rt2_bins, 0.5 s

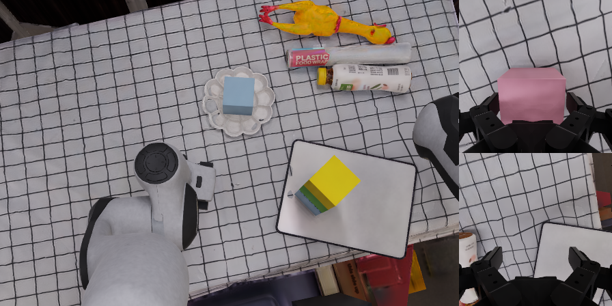R 376 -496 171, 0 0 -100, -97 25 0, 85. L 390 59 49, 0 0 -100, -95 31 0, 85. Camera 230 -26 1096, 21 -4 -98, -19 -98 0

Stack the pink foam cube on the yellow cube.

0 128 128 128 128 128 128 1 128 128 128 129 127 128 135
